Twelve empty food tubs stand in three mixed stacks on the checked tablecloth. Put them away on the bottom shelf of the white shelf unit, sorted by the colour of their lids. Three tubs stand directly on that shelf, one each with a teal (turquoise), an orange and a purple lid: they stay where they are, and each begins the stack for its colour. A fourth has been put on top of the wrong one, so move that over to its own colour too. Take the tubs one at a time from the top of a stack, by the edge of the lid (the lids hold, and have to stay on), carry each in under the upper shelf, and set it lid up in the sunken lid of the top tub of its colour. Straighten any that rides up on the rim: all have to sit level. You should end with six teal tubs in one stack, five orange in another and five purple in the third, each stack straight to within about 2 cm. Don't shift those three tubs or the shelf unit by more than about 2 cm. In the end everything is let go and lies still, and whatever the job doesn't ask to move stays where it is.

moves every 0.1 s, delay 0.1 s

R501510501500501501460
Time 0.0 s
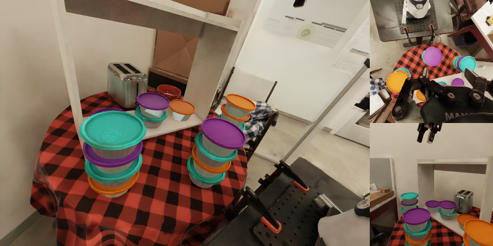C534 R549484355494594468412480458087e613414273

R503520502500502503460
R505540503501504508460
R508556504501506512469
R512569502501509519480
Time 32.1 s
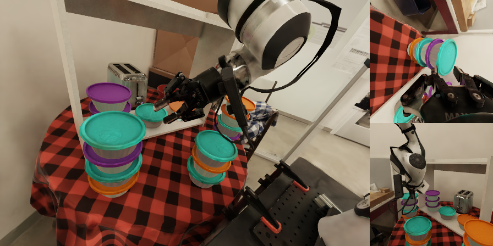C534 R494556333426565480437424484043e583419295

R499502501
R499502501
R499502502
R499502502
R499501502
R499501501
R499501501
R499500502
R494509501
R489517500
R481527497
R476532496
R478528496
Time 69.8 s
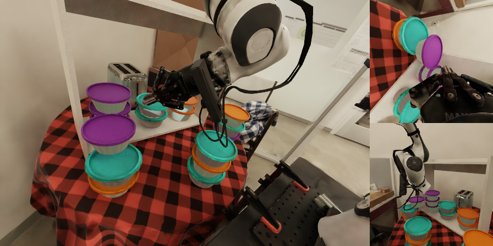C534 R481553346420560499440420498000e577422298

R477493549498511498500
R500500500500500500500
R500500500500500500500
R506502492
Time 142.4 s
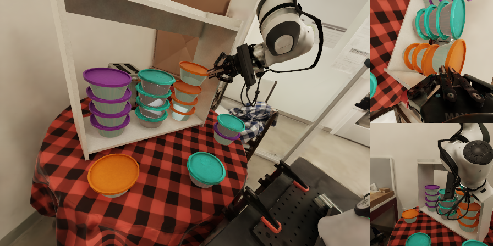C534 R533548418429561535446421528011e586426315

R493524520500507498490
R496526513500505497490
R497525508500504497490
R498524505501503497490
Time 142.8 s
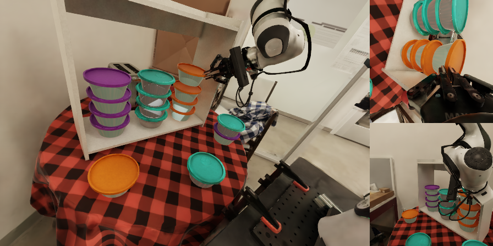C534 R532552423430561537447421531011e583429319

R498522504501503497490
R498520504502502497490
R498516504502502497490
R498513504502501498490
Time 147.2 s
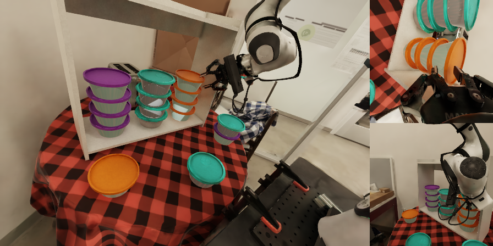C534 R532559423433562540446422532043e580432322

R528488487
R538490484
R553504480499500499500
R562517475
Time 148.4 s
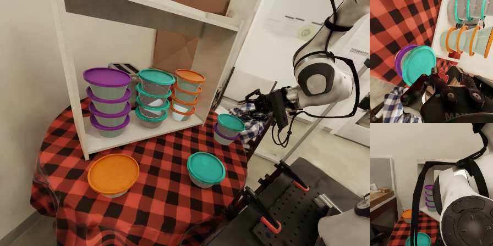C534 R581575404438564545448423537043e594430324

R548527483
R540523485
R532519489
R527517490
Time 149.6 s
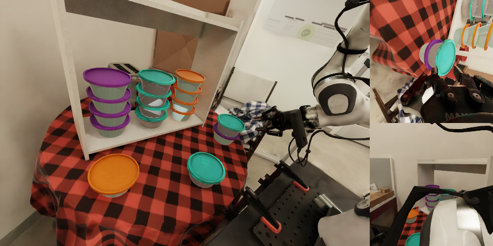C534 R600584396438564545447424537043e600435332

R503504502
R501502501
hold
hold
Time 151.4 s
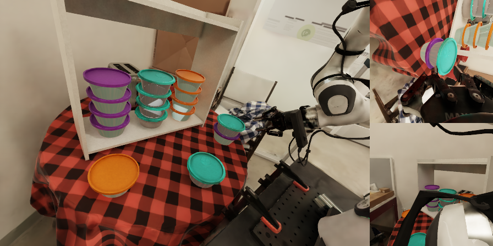C534 R601585397438565544448424537043e599437334

R500501498
R500501498
R496509501
R492518504
R485528509
R483536513
R488535515
R491533516
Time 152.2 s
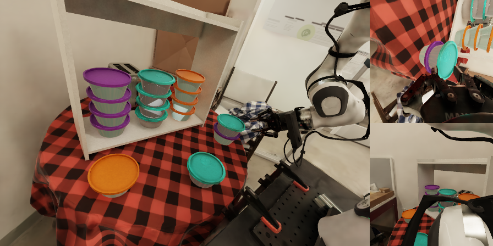C534 R596588397436564543448423538043e598439336

R493530516502502498500
R496523515502502498500
R497518512502501498500
R500514510502501498500
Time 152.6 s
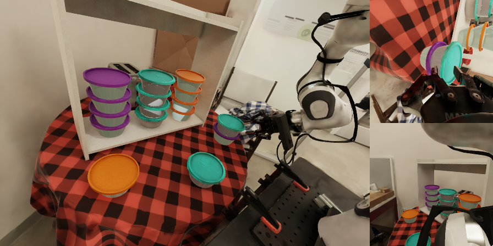C534 R593594399437565542449424539043e596444340

R502512509502501498500
R502511508502501498500
R502511507502501498500
R502511506502501498500
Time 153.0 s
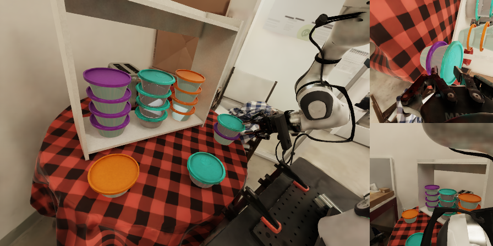C534 R593595400437565543448424539043e595445340

R501510505502501498500
R500508503
R500505501
R500501500501499499460
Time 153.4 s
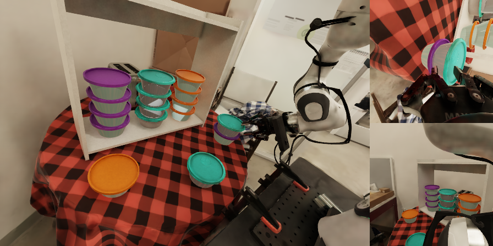C534 R593597401438565544448424539043e595447342

R500498500501500500460
R501497500501500500460
R501497500500500500469
R500497499500500500479
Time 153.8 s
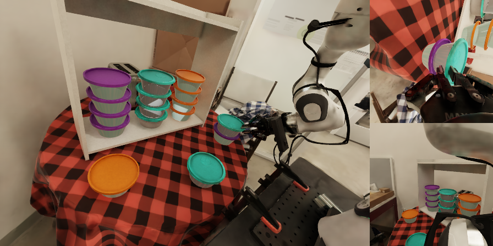C534 R593598402438565544447424538017e594447342

R501498498500500500486
R501498498500500500486
R501498498500500500486
R501498498
R501498498
R501498498
R501498498
R501493498
R501487498
R500479499
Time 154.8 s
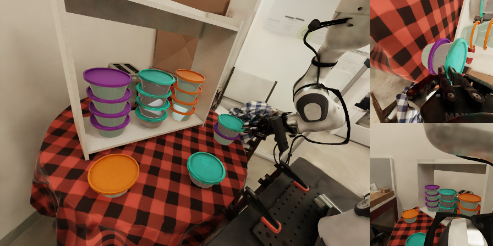C534 R593597402438565545448424538013e594447342

R499472499
R497476499
R496482498
R496489497
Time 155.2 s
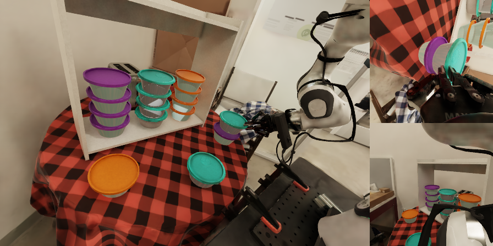C534 R594592402439564546447423537013e595443339

R496495497
R497498497497499500490
R498498499
R498498500
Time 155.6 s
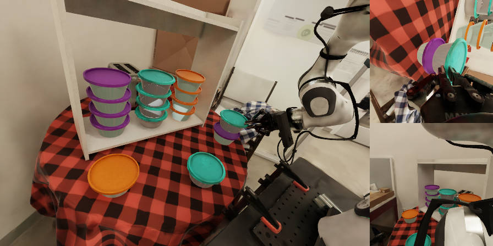C534 R594591401439565545447424537013e596441338

R499498501
hold
hold
hold
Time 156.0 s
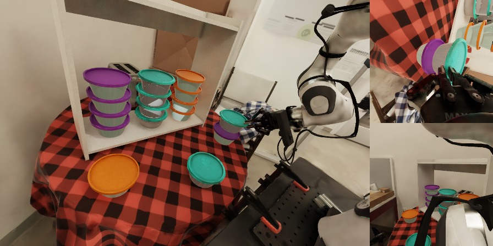C534 R593590401438565544447424538013e595441337

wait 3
R494492497
R488482494
R476464487500499500490
R466448482500498501490
R457434477501497501490
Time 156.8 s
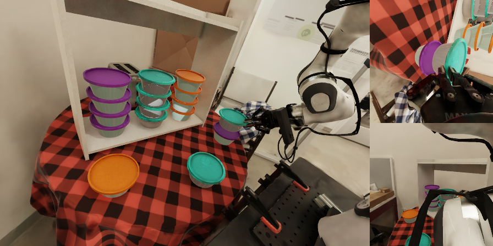C534 R590586400439566543446425538013e595437333

R452426474501496501490
R449423472501496501490
R447423471501496502490
R443425472501495502490
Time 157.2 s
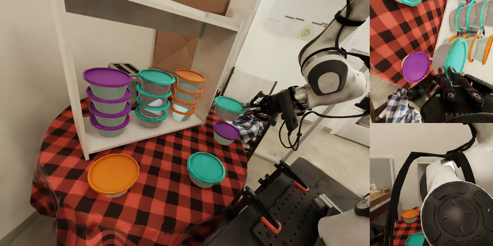C534 R577568395437566540444425536013e597424315

R441429474501495502490
R436435478501495501490
R433440482501495501490
R428450489501494501490
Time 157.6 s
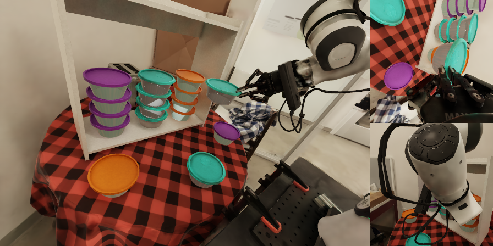C534 R559549389435566538443425533013e604416295

R425459494500494500490
R421473504500495500490
R418483513500496499490
R419495520500497499490
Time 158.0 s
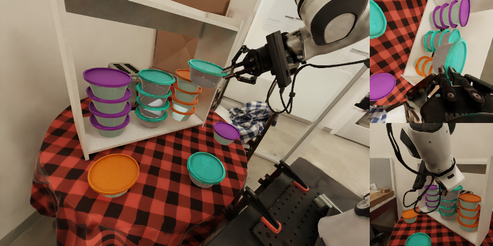C534 R538535387432564534442424528013e605415288

R421506524499498499490
R429514526
R435519527
R443520525498501500490
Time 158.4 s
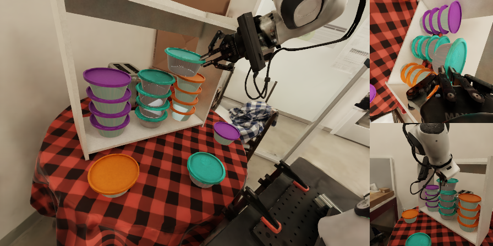C534 R517532390431565532441424525013e597416293

R447519523
R454518521499501500490
R458517519
R464517515
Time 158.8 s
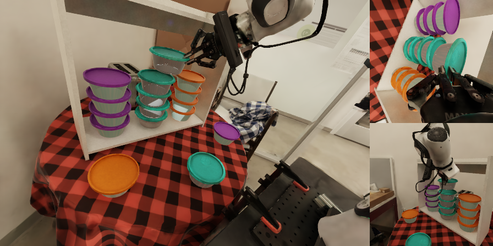C534 R505534395431565531440424525013e587419300

R468518513
R476521509
R483523507
R488524505
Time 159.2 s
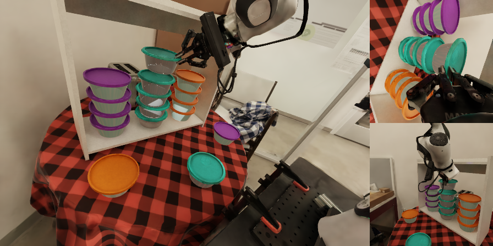C534 R498537397431565531440424526013e582422303

R491523504
R492521503
R492519503
R492515503
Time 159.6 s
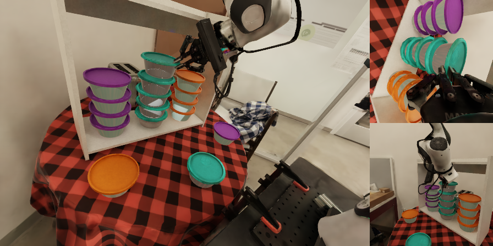C534 R498541398432566531440425528013e580424305

R491511504
R491509504
R491508504
R491508504
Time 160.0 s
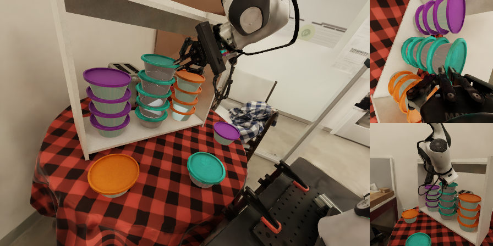C534 R498543398432566531440425528013e579424306

R491508504
R492508503501498501530
R493506501501498501530
R495503500500499501530
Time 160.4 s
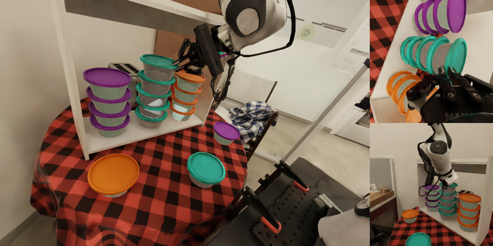C534 R497544398431566531440425527017e578425307

R498501500500499501521
R500499500500500501512
R502498500
R502498500
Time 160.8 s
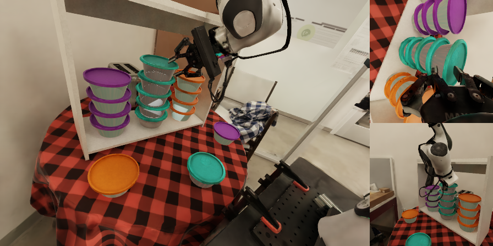C534 R496545399431565531440424526043e577426308

R502499499
R502499499
R501499498
R501499498
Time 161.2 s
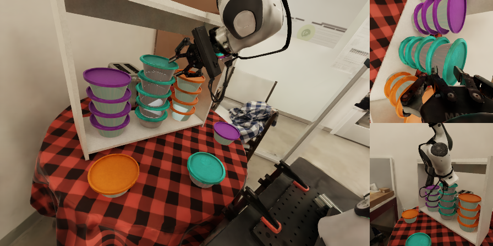C534 R496545399431565531441424526043e577426308

R501499498
R501499498
R501499498
R501499498
R501499498
R501499498
R502499498
R502499498
R501499498
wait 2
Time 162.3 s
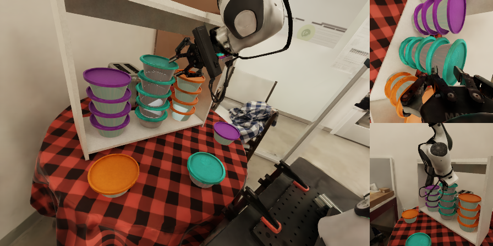C534 R496545399431565531441424526043e578425308

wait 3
R506495497
R511490493
R514488485500498500500
R515488478
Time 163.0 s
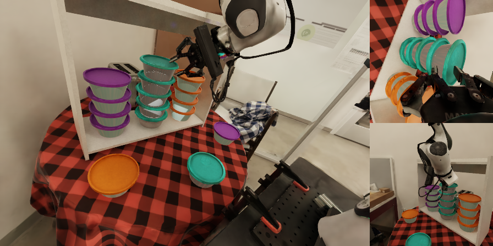C534 R497544397430565531441424526043e579425307

R512499467500495500500
R507509458500493500500
R501527448500489500500
R496541441500486501500
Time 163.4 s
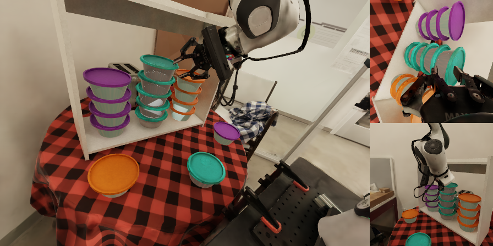C534 R500544389429564528440423523043e582422303

R493551438500484501500
R491558438500483501500
R490563441500482500500
R490566442500482500500
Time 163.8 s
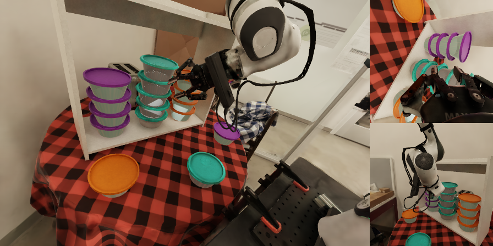C534 R498556370424562516439422513043e580423304

R490568443500483500500
R491569443500484500500
R492568445500486500500
R493567447500487500500
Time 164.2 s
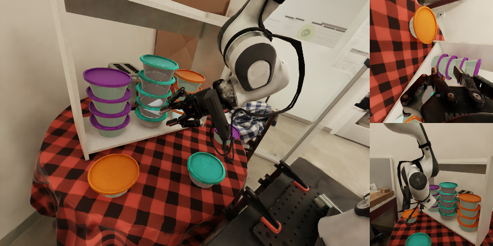C534 R496573352421561503439421503043e572429309

R494561453500490499500
R495556459500492499500
R495548467500494499500
R495541474500496499500
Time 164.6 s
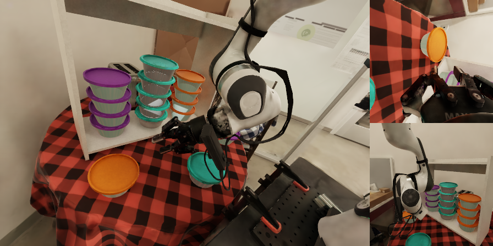C534 R495588336420560495440420496043e563437313

R495535481500497498500
R495531485
R495524491
R495518496
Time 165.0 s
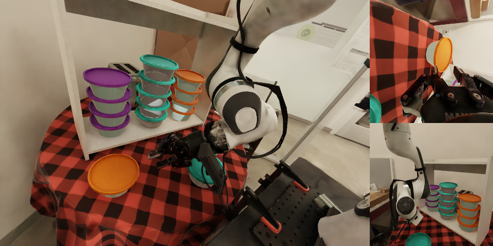C534 R495596329420560492440420495043e558442315

R496514500
R497512502
R497511502
R498510501
